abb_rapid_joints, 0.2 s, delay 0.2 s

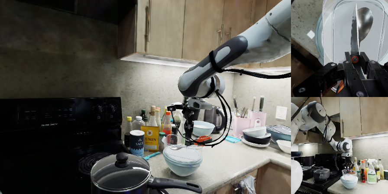R joints 25 25 -26 -101 17 125 131, 656 34 163, 2 5 -100, 68 -74 -2, 21. Camera 185 519 432, 88 -47 -10, -47 -88 4
MoveAbsJ [25.0,24.5,-25.7,-101.4,16.9,124.9,130.8], vmax, fine, tool0;
g_MoveTo 21.3;

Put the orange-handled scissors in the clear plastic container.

g_MoveTo 40.0;
